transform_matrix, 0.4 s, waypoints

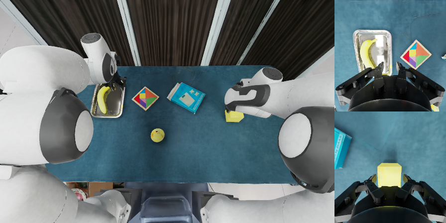R 477 -363 71, 0 1 -100, 3 -100 -1, 85. L 568 282 125, 0 0 -100, 3 -100 0, 40. Camera 104 -11 869, 41 2 -91, 4 -100 -1
right matrix: 1.000 0.027 0.000 0.477 0.027 -1.000 0.006 -0.363 0.000 -0.006 -1.000 0.071; gripper: 0.085
left matrix: 1.000 0.027 -0.003 0.568 0.027 -1.000 0.000 0.282 -0.003 0.000 -1.000 0.125; gripper: 0.040

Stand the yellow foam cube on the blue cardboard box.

right matrix: 1.000 0.019 -0.002 0.479 0.019 -1.000 0.003 -0.362 -0.002 -0.003 -1.000 0.046; gripper: 0.084
left matrix: 1.000 0.026 -0.005 0.568 0.026 -1.000 0.000 0.282 -0.005 0.000 -1.000 0.125
